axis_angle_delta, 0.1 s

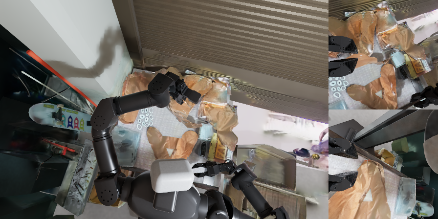R 130 -179 142, -28 71 -65, 93 36 0, 29. L 495 -10 447, 3 -28 -96, -90 41 -15, 9. Camera 145 32 1368, 29 6 -96, 20 -98 0

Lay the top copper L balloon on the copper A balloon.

right position: 0.0 0.0 0.0; gripper: 3.0
left position: 0.0 -0.6 -1.2; rotation: 0.28 0.77 0.57 0.2; gripper: 0.0
